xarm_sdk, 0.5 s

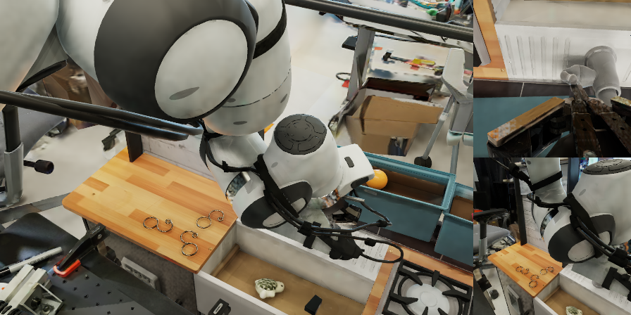R 669 -147 219, 46 -4 -89, -10 99 -9, 1. Camera 80 -349 882, 61 45 -65, 60 -80 0
arm.set_servo_cartesian([669.4, -147.1, 219.3, -174.0, 26.7, -171.6])
arm.set_gripper_position(8)

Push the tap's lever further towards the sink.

arm.set_servo_cartesian([665.3, -149.2, 204.5, -173.7, 27.3, -171.3])
arm.set_gripper_position(0)
